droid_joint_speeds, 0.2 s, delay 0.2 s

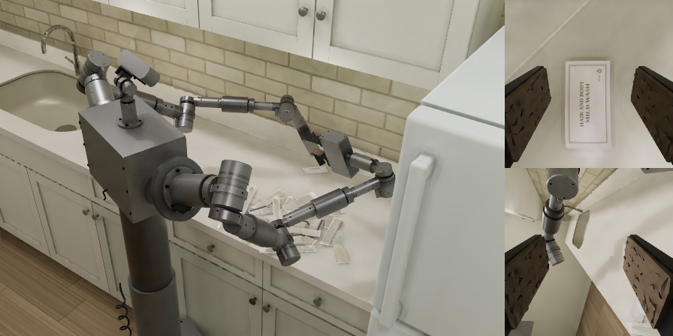R joints 142 -109 -40 -68 59 111 -8, 535 -111 289, -5 98 -19, 34 -17 -93, 51. L joints 16 107 -68 -32 -27 62 -17, 743 70 63, 43 -20 -88, -44 -90 -1, 55. Camera -553 -1268 1275, 48 67 -56, 81 -59 0

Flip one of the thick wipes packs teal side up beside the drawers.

[-0.23, -0.12, -0.89, -0.49, -0.80, 0.27, 0.76, 0.35, 0.00, 0.00, 0.00, 0.00, 0.00, 0.00, 0.00, 0.30]
